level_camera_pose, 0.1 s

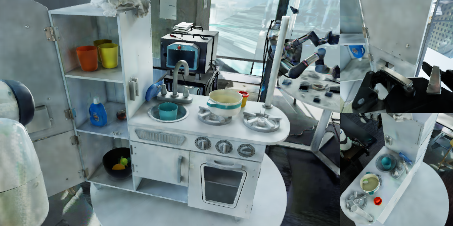R -577 579 734, 12 -17 98, -99 1 12, 88. Camera 486, 0 49 87, 100 0 0
R356645433512483598401501512088

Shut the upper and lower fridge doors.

R355645441514485598401498514087
